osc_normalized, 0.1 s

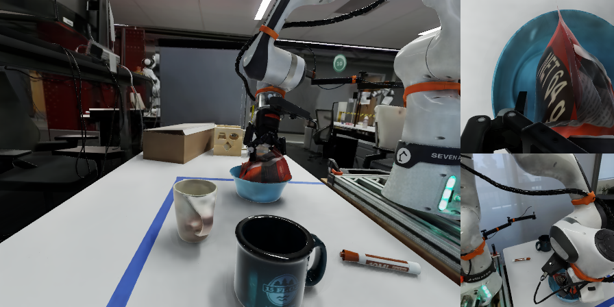R 338 -160 87, 9 46 -88, 88 39 29, 89. Camera 500 466 258, -9 -97 -22, -100 8 6

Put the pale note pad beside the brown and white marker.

[0.000, 0.000, 0.000, 0.000, 0.000, 0.000, -1.00]
